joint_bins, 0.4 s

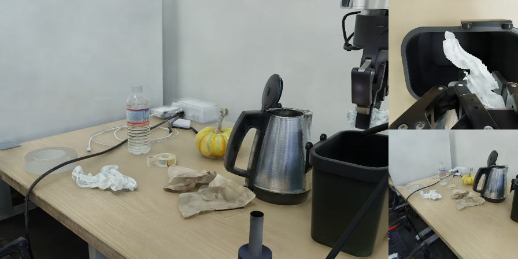R joints 3 35 -50 -85 30 107 -145, 566 -387 213, 0 0 -100, -100 -5 0, 37. Camera -87 -608 384, 70 65 -29, 68 -73 0

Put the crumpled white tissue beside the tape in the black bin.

132 134 134 112 134 149 127 1
